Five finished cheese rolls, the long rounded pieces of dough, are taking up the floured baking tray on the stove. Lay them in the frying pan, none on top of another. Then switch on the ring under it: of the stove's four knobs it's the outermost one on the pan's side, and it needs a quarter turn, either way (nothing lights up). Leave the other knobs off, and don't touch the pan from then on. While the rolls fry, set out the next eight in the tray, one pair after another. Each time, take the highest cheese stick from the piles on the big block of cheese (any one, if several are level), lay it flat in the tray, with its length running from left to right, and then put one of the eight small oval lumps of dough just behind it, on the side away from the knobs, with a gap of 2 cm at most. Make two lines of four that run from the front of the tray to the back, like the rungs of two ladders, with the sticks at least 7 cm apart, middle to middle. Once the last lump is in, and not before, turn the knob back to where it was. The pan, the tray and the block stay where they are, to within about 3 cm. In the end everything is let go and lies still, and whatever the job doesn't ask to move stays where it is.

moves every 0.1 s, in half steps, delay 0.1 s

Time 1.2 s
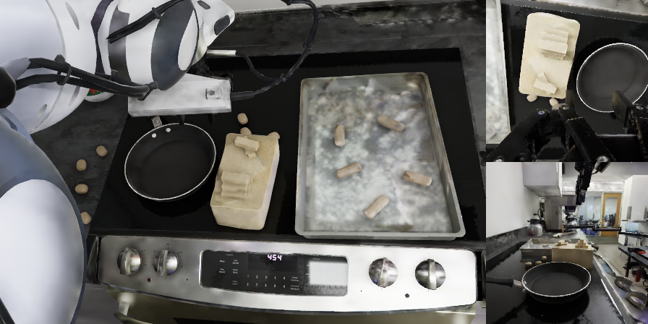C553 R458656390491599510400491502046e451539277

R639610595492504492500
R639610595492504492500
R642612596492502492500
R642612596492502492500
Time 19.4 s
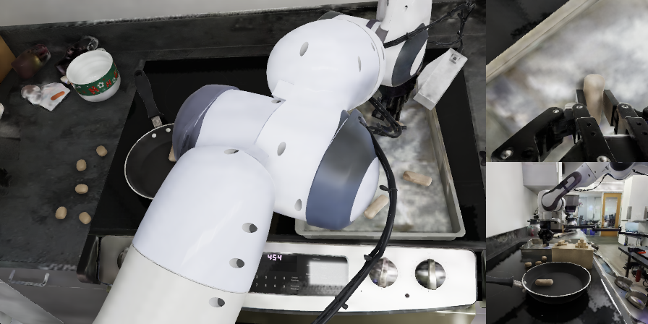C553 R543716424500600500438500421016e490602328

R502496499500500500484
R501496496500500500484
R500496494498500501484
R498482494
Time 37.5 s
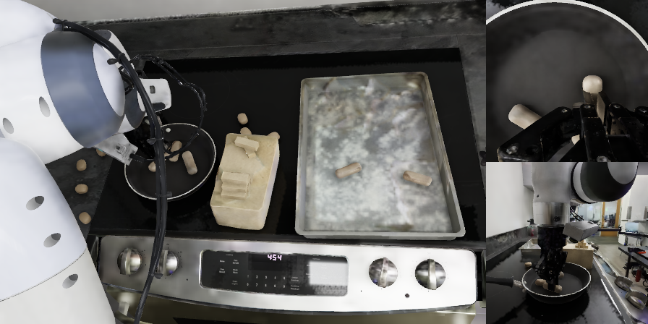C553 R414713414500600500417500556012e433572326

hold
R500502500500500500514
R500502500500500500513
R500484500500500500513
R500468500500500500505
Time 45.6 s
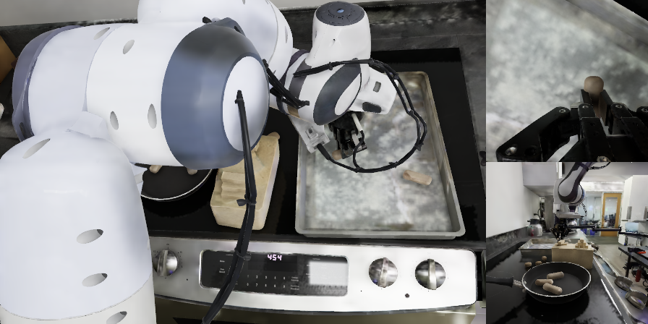C553 R514702402501600503464498593015e466566320

R340366460492452500490
R322404455494448500490
R316432454494446500490
R316456454494442500490
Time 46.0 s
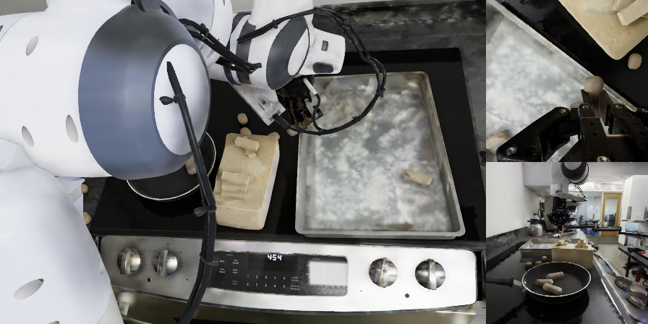C553 R491684405500600503445498584015e457554310

R320470455493440498490
R326482460493440498490
R329490463495440497490
R334504468495440497490
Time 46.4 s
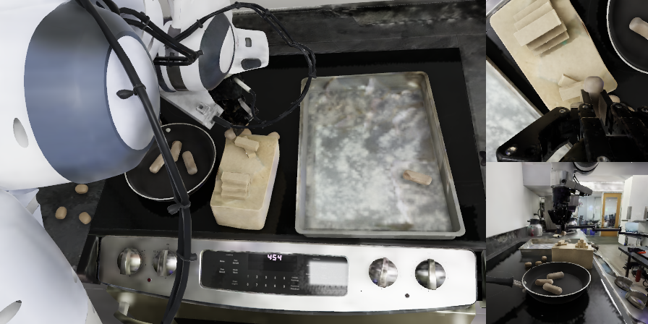C553 R457682404499600501423498564015e449551306

R337516473497440497490
R351536478497444497490
R363556485499446496490
R394576489499454496490
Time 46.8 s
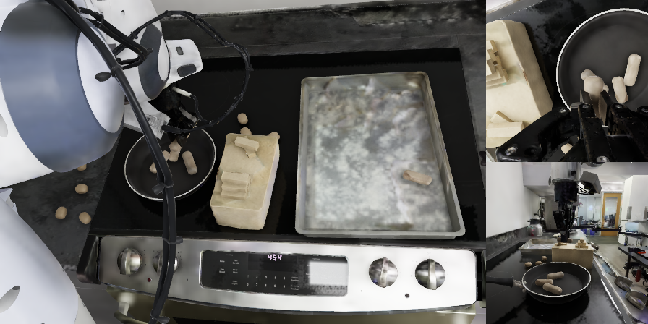C553 R430686402498600500409498542015e442552307

R420588495498460494490
R451594501498466494490
R469598506501470496490
R486590510501474496490
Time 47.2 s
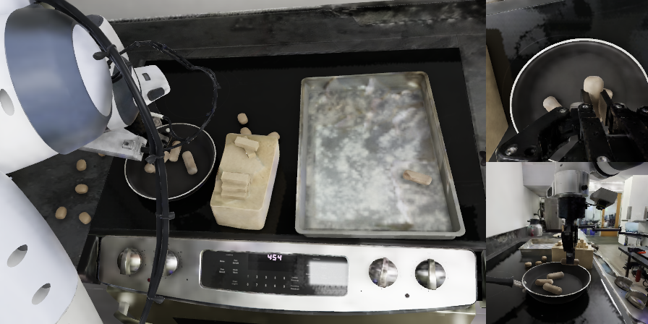C553 R417700401498600500404498529015e438558314

R497582511501476496490
R504560514499480496490
R508542512499484496490
R507524511499486496490
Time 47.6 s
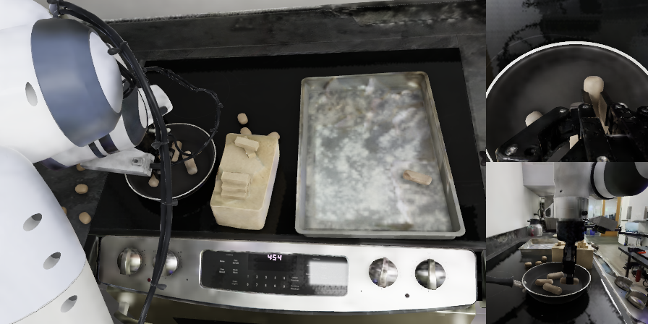C553 R415712402498600499403499523015e436565320

R508514508501488496490
R510504499501490496490
R510500491501490496490
R510496489501490496490
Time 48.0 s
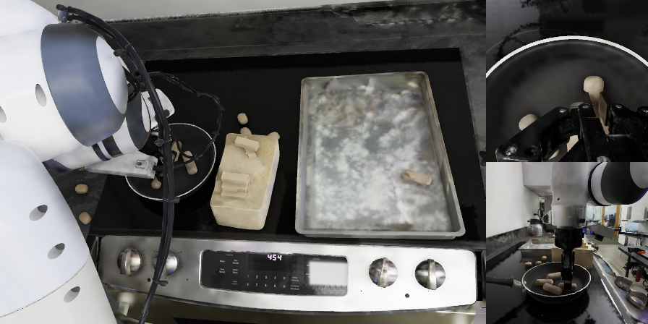C553 R415714403499600500403499522015e435567322

R510494489499490496490
R510492489499490496490
R510492489499490496490
R510492489499490496490
R510492489499490496490
R510492489499492496490
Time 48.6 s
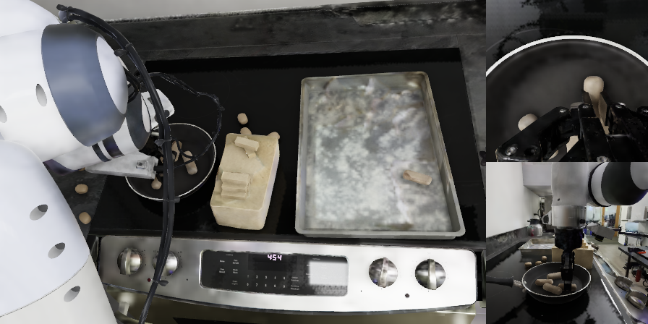C553 R415715403499600500402499521015e435568322

R510492489
R510492489
R508492490
R508492490
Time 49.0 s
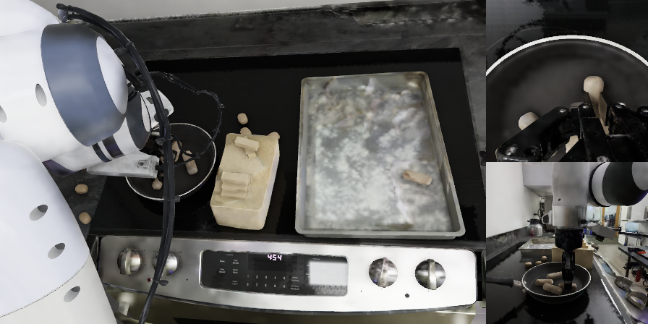C553 R416715403500600500402500518015e435567322

R505494495
R501494498
hold
hold
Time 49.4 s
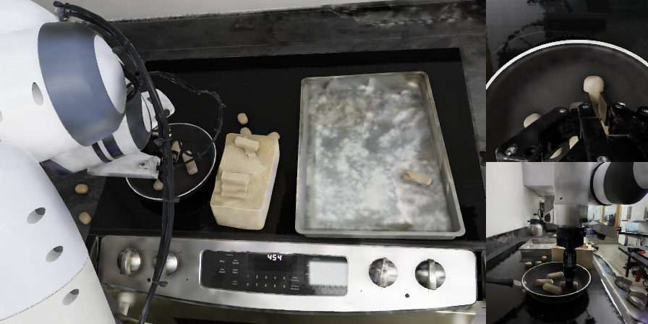C553 R416714402500600500402500518015e436566322

hold
hold
hold
hold
R499502502501502502514
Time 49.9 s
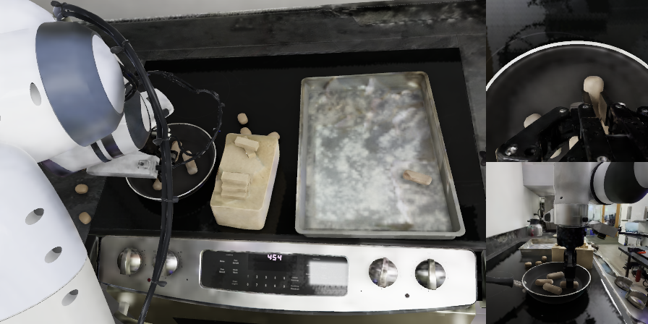C553 R416713402501600499402501518015e435566321

R499500502501502502513
R499484502501502502513
R499466502501502502506
R501424502500510500519
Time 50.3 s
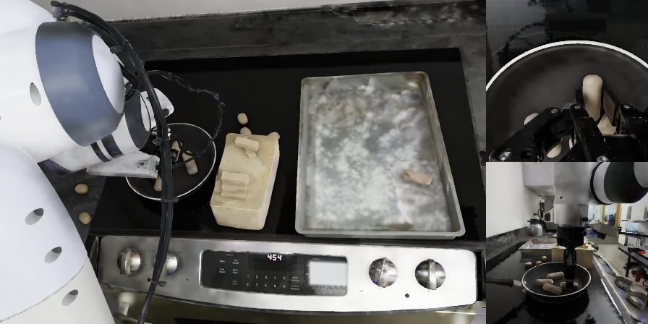C553 R416712402501600500402501518028e436565320

R502388499500518500519
R525366493500528500516
R546360486500536500507
R589382476500548500500
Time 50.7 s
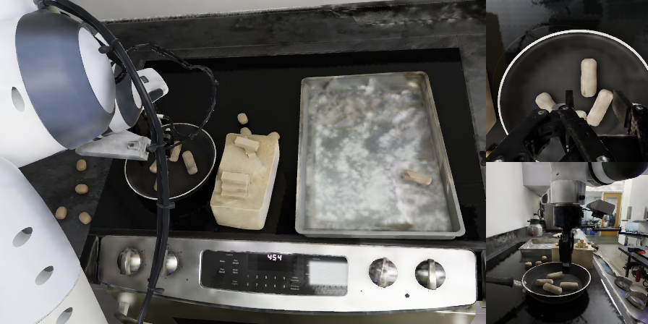C553 R418699404502600500403502524047e437559315

R624406469498556501500
R652440465498564501500
R665464466501570502500
R670486469501574502500
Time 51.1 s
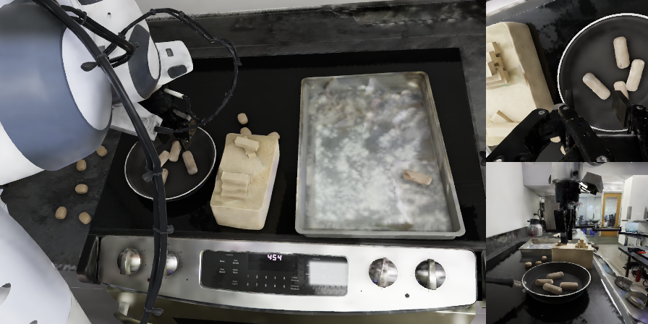C553 R441683401504600499415504552046e443550305

R666498472500576500500
R663506475502580499500
R662512477502582499500
R661518482504582499500
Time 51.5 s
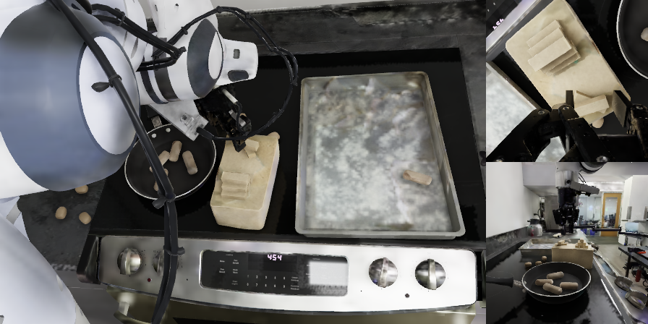C553 R466682397505600497437505577046e448549303

R662524485504582499500
R665530491503582497500
R667536497505582497500
R671540506505578495500
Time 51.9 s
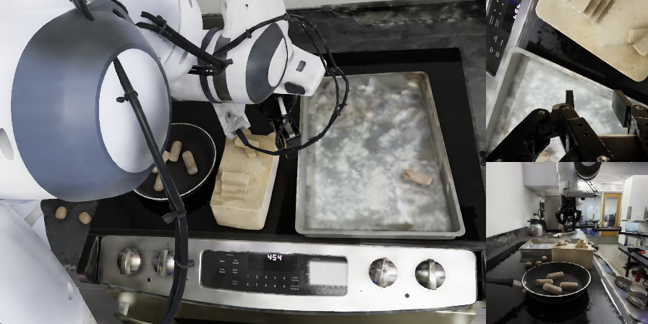C553 R492684391505600496473505596046e454550304

R675542511507576494500
R677550512507572494500
R678556514507570494500
R670566514505562495500
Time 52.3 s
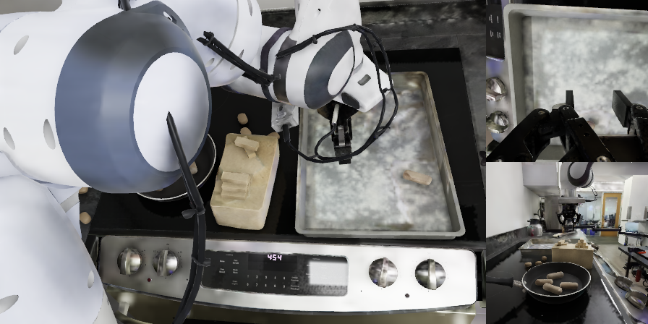C553 R521688387506600496514503599046e461555310

R659572515505556495500
R631578518503544495500
R605580521503536497500
R578584527503528497500
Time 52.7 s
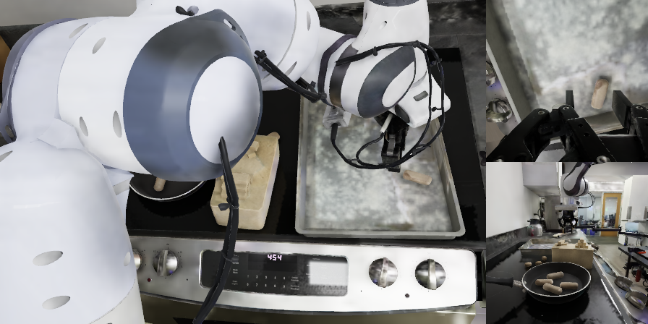C553 R541695385507600495537502593046e468564317

R562586529503524497500
R544582532503518497500
R532576533504514499500
R521562532506510498500
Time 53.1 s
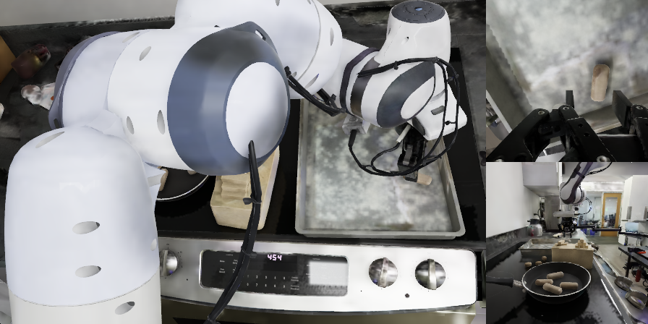C553 R547704385507600493544503590046e471571322

R517550531506508498500
R512534522508506500500
R509522516508506500500
R508516514508506500500
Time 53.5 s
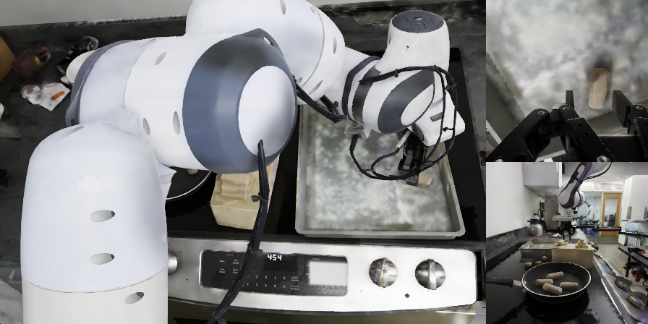C553 R548708386508599493546503589046e473575325

R508516512506504500500
R506516513506504500500
R506516513506504500500
R506516513506504500500
R506516513506504500500
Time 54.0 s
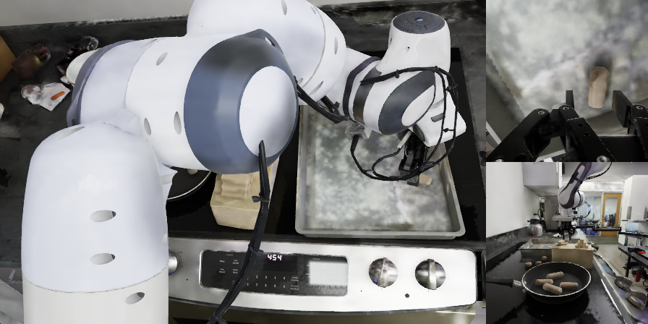C553 R549708387508599493546502589046e473575325

R505516511506504500500
R505514509
R504510507
R502504506
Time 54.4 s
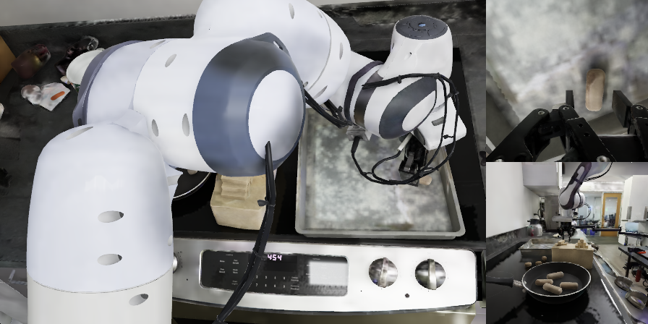C553 R549710387507600496547500588046e474576325

R502500506
R501498504
hold
hold
